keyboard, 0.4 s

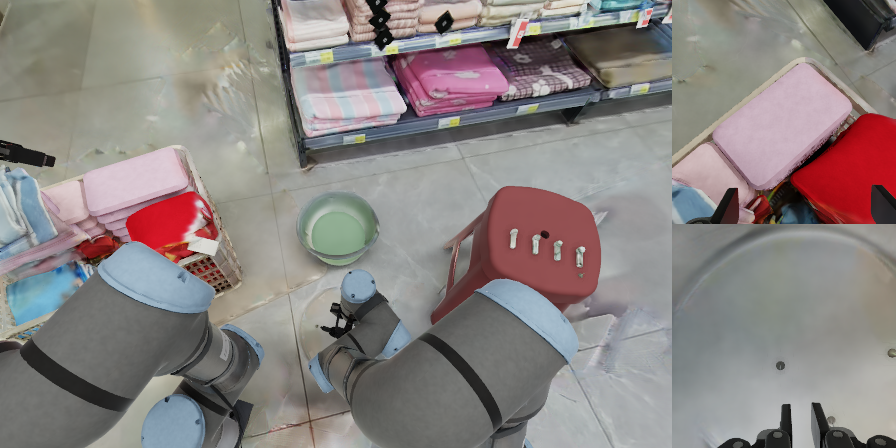R 49 1065 275, 0 100 1, -95 0 30, 17. L -606 567 476, 14 88 46, 96 0 -28, 87. Camera 1171, 0 87 49, 100 0 0

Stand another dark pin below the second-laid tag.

R> d6 f33 s7
